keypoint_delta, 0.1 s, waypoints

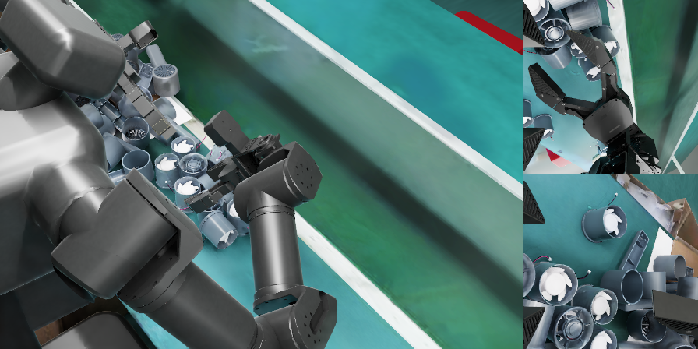R -123 1046 952, -63 71 33, 46 0 89, 80. L -179 930 993, 64 50 -59, -2 -75 -66, 79. Camera 1137, 0 72 69, 100 0 0

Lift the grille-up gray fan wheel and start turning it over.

R518503502502500501496500494 L500500499500498499499504505
